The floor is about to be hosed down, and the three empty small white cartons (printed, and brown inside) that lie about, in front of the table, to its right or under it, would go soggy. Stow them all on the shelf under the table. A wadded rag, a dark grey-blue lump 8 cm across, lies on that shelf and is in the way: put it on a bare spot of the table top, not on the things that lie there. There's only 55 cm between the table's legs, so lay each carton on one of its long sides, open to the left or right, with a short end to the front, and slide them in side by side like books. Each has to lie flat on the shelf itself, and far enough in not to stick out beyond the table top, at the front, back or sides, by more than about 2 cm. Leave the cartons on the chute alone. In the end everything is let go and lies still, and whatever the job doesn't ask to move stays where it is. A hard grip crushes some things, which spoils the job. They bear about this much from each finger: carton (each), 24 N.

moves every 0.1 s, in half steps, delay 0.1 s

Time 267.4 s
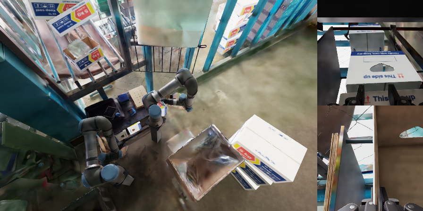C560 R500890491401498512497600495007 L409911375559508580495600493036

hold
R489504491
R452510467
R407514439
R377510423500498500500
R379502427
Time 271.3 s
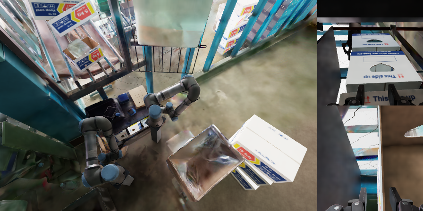C560 R460894466401496511496600500036 L409911375559508580495600493036

R597526520500488500500
R630526529500484500500
R629514532500486500500
R596504525500490500500
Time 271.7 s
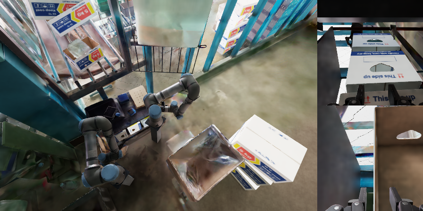C560 R477898470400495504495600499036 L409911375559508580495600493036

R547498512
R512500504
hold
hold
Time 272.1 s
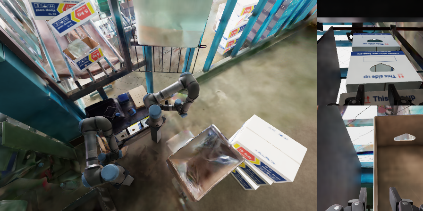C560 R486898472400495501495600499036 L409911375559508580495600493036

hold
hold
hold
hold
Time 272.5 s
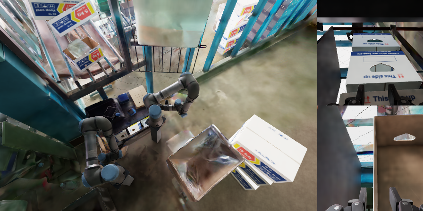C560 R486898472400495501495600499036 L409911375559508580495600493036

hold
hold
hold
hold
